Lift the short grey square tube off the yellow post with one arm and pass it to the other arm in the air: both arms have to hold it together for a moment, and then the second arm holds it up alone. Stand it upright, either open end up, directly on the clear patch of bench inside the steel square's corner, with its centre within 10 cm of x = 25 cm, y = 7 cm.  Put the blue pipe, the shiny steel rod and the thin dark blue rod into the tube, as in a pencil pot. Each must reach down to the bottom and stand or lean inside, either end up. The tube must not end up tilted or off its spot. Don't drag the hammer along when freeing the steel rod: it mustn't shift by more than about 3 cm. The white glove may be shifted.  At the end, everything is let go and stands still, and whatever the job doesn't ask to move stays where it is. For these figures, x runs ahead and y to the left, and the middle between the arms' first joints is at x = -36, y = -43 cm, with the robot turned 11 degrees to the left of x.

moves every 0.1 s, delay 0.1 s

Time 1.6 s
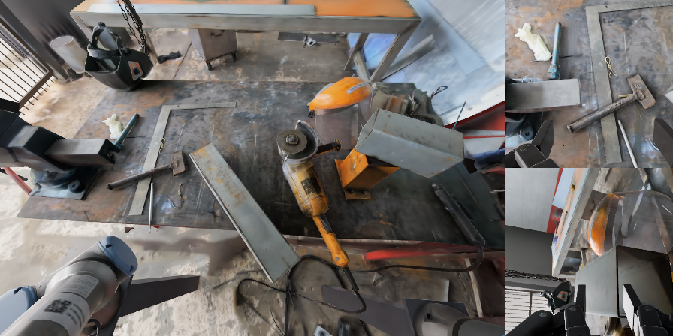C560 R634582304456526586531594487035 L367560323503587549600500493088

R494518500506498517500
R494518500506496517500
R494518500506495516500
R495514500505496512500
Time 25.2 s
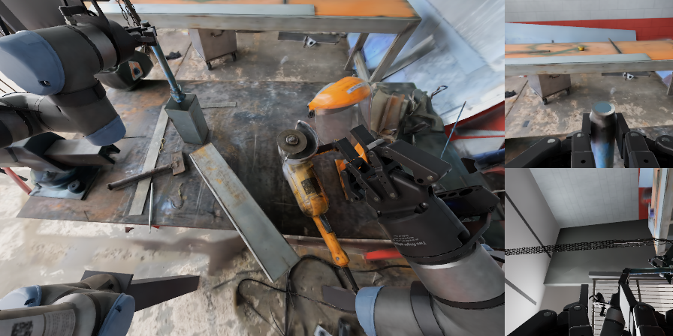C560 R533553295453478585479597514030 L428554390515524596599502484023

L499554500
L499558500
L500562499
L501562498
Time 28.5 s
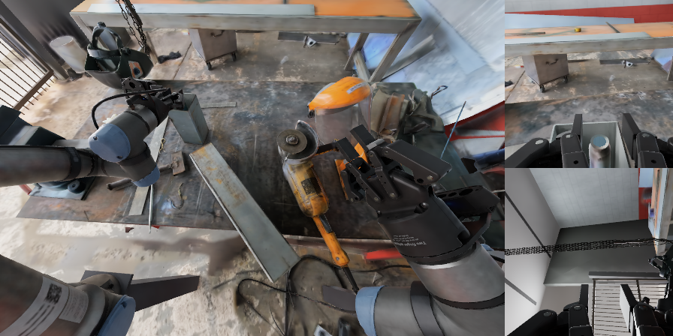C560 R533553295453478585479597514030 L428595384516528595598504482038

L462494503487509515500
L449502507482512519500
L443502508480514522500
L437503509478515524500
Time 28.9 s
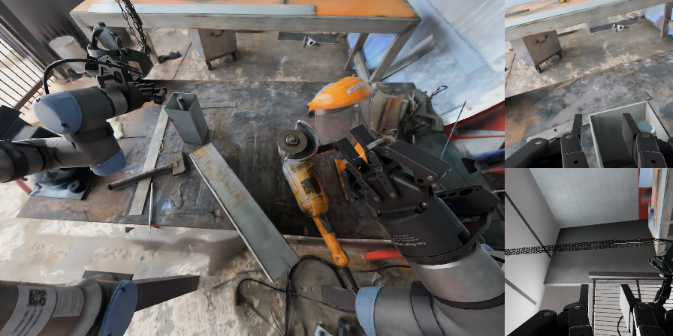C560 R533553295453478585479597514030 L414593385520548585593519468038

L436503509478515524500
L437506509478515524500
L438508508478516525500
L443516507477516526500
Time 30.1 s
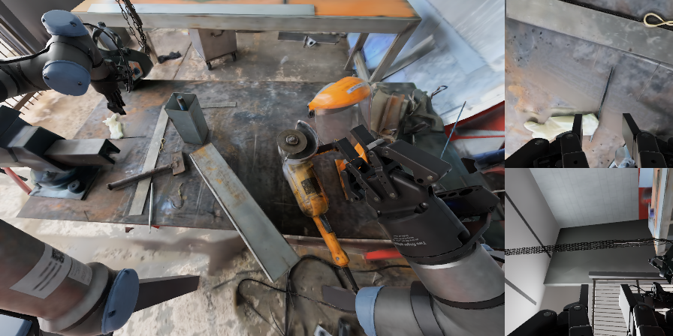C560 R533553295453478585479597514030 L362624391472595511524518405038

L487551499482512519500
L491543500488508513500
L494539501492506508500
L498529501496502503500
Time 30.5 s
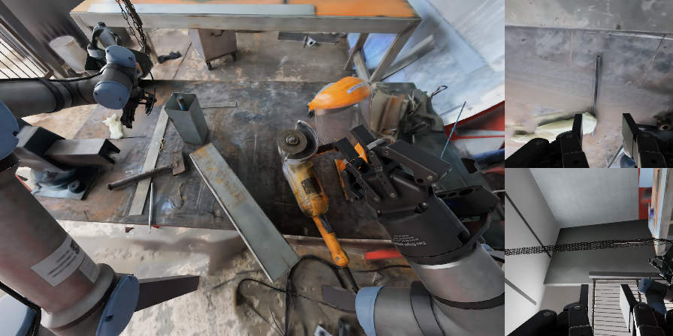C560 R533553295453478585479597514030 L358642390452588498508502400038

L499523499
L500512499
L500506500
hold
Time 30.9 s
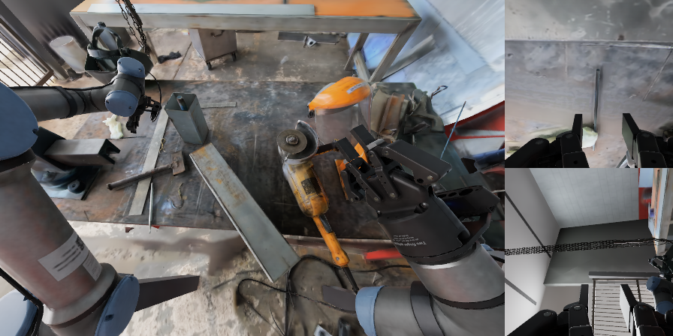C560 R533553295453478585479597514030 L357649390450587496507499400038

hold
hold
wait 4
L501505501501501500480
L501510501501501500480
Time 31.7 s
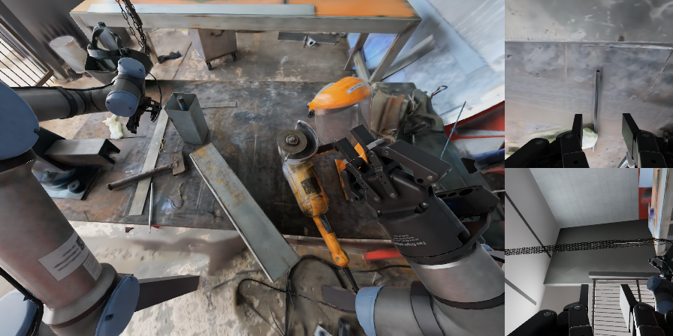C560 R533553295453478585479597514030 L357649391450587496507499400038

L502522500500501501480
L502530500500501500495
L502528500
L501520499
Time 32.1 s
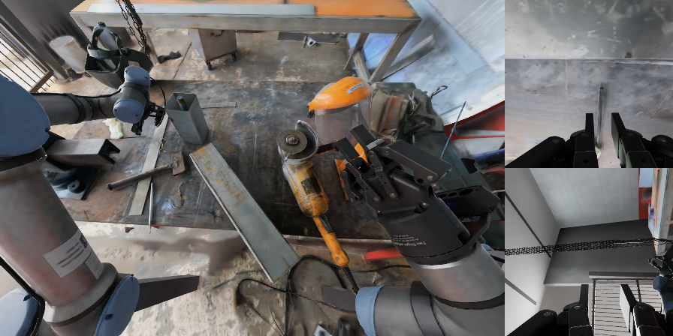C560 R533553295453478585479597514030 L358657391450587497506500400018

L499512499
L499509499
L499505499
L500502499
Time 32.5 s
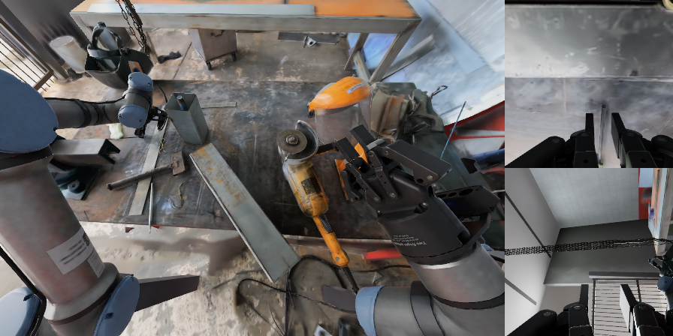C560 R533553295453478585479597514030 L358661391450587498506501400018

hold
hold
hold
L500501499499500500482
L500501499499500500482
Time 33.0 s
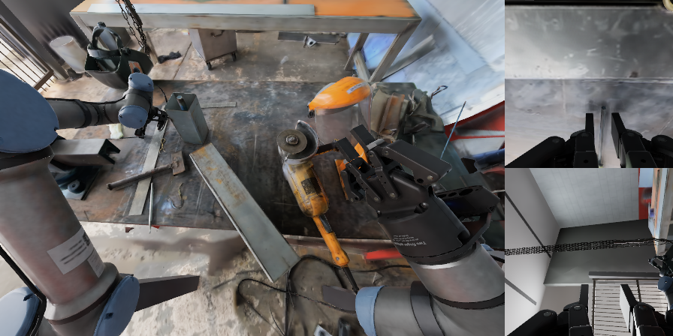C560 R533553295453478585479597514030 L358661391450587498506500400018

L500500500500500500482
hold
hold
hold
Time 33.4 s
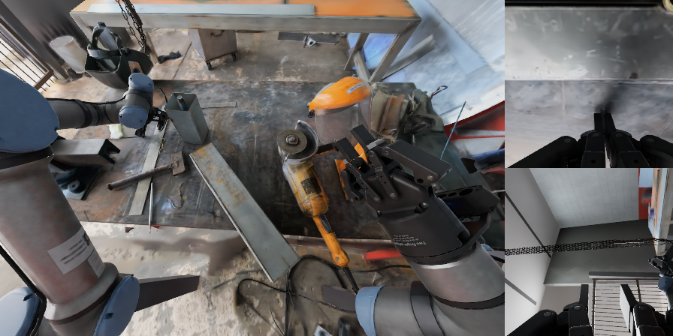C560 R533553295453478585479597514030 L358662391450587497506500400003

hold
L500496500500500498497
L499492500500500496497
L502483500500500491497
L505476501501500487497
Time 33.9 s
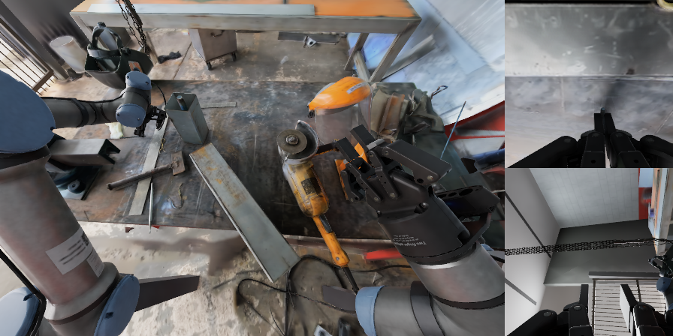C560 R533553295453478585479597514030 L358660391453588497506500400003

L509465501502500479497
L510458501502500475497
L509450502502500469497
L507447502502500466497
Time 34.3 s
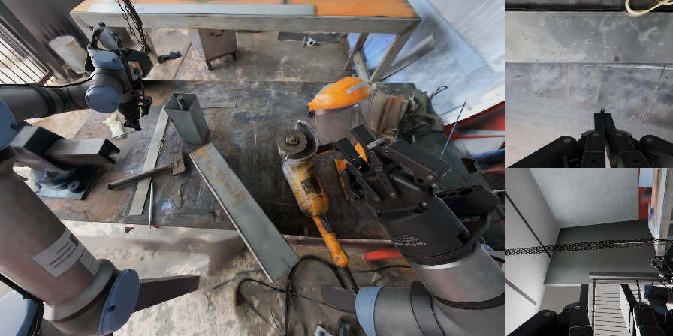C560 R533553295453478585479597514030 L361647391478598498506500400002

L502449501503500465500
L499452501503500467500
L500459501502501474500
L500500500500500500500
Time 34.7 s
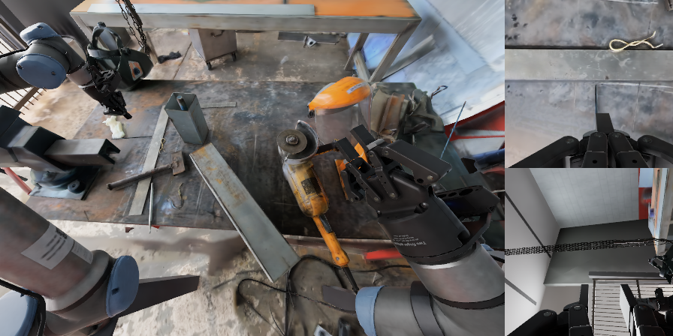C560 R533553295453478585479597514030 L362630391521598501506500400000

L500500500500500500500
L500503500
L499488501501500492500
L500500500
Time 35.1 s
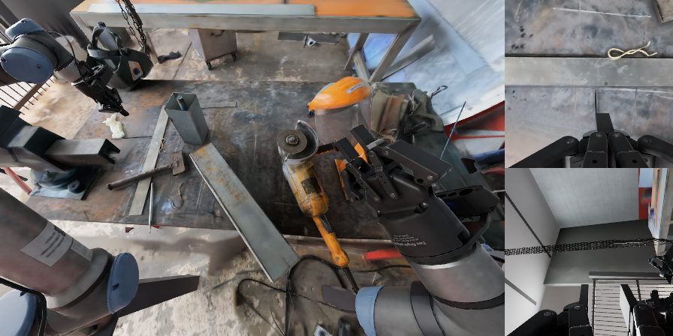C560 R533553295453478585479597514030 L362628391525597501506500400000

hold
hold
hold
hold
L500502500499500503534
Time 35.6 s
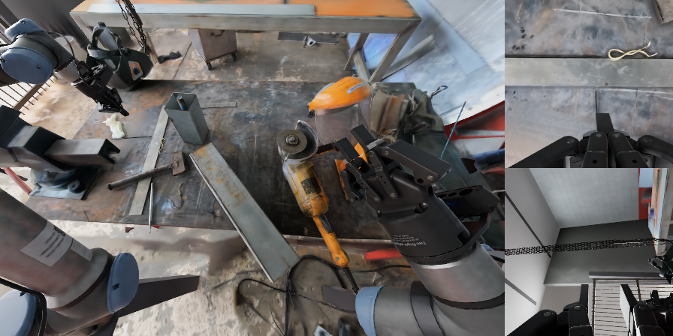C560 R533553295453478585479597514030 L362628391525597502506500400000

L501503500499500505534
L502508500499500512534
L502511501499500516521
L503516500498500524509
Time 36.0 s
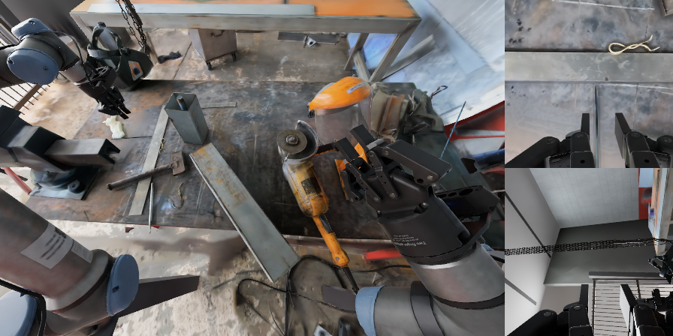C560 R533553295453478585479597514030 L362629391516599501506500400030

L503518500498499529500
L504523499498499533500
L504524500498499534500
L504523500498500530500
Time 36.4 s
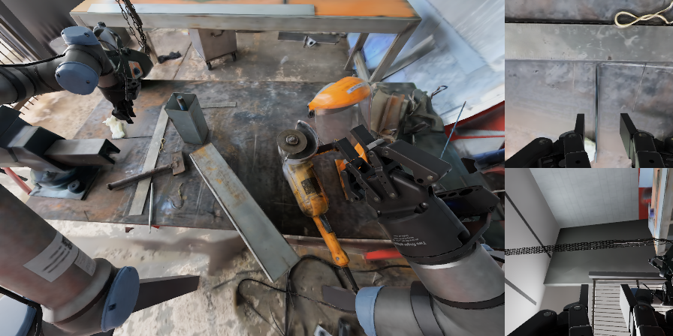C560 R533553295453478585479597514030 L363636391479598499507500400034

L504523500498500525500
L503522499499500516500
L502522500499500510500
L501519500500500504500
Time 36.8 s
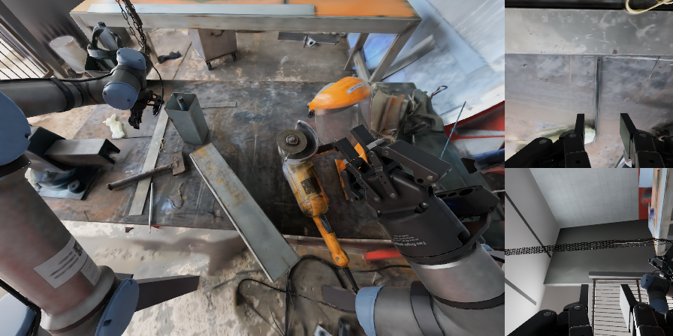C560 R533553295453478585479597514030 L364644391452588497507500400034

L501517500
L501511499
L501506499
hold
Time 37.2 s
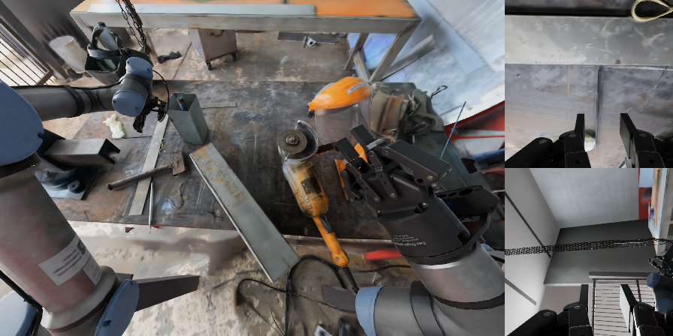C560 R533553295453478585479597514030 L364649391450587497507500400034

hold
hold
L501506501499500500484
L501511501499500500484
L501522501499501500484
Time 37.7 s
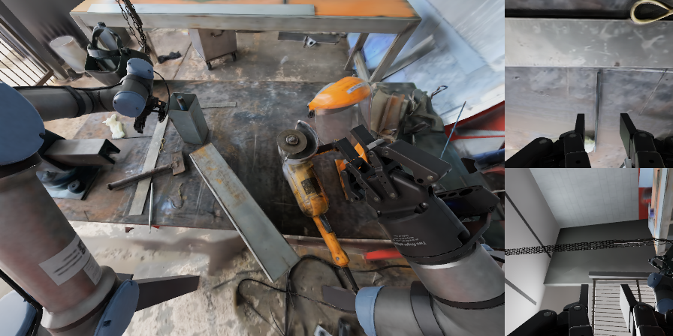C560 R533553295453478585479597514030 L364650391450587496507500400027

L501529501
L501528500
L501519500
L500511500
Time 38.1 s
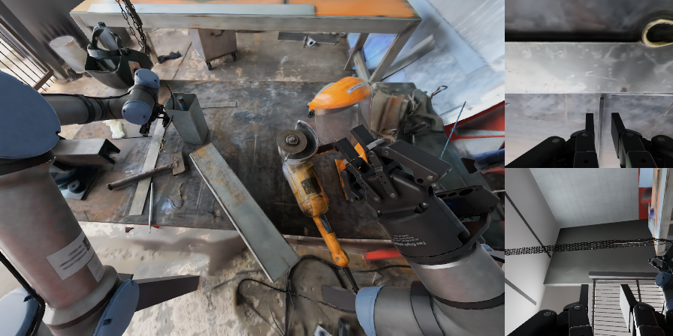C560 R533553295453478585479597514030 L365659391450587496506499400018

L500509500
L500505500
L500502500
hold
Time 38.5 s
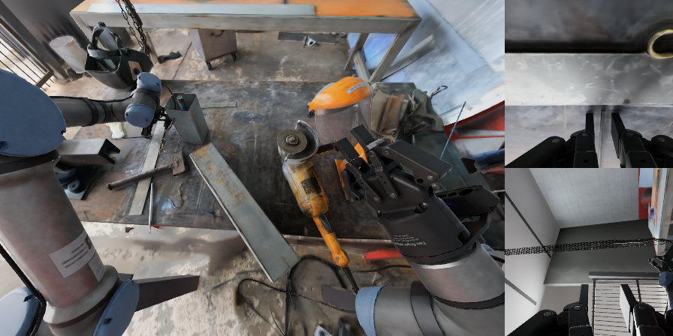C560 R533553295453478585479597514030 L365662391450587496506499400018

hold
L500500500500500500482
L500500500500500500482
L500500500500500500482
